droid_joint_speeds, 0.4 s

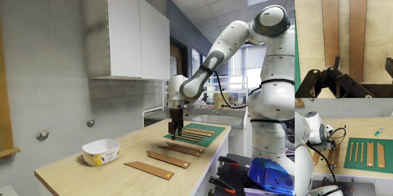R joints 21 -12 -12 -155 -6 143 13, 399 69 76, 1 0 -100, 0 100 0, 75. Camera 49 797 362, 60 -80 -7, -80 -60 -4

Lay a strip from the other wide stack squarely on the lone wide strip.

[0.15, 0.12, 0.19, 0.11, 0.07, 0.02, 0.28, 0.11]
